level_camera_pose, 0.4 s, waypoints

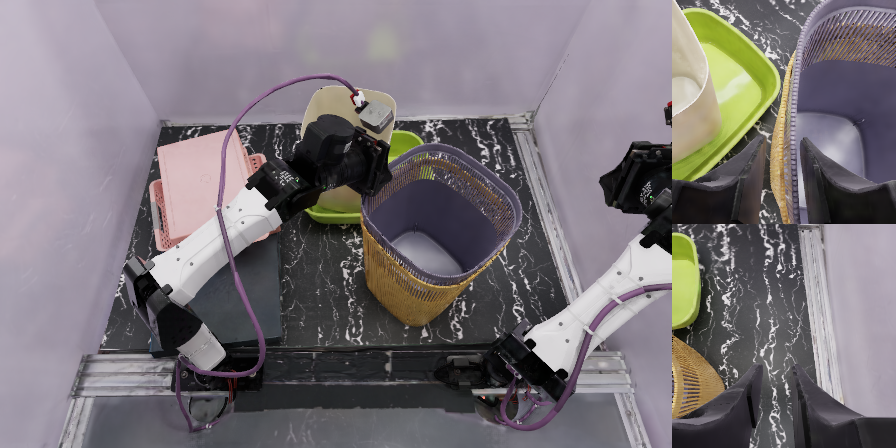R 435 531 397, 7 42 90, 100 0 -8, 22. L 77 622 487, 70 41 58, 68 -17 -71, 27. Camera 951, -2 86 51, 100 2 0
R609633349507542590600500492022 L519655372570541558568483429027

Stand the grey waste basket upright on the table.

L519655372570538560569484430000
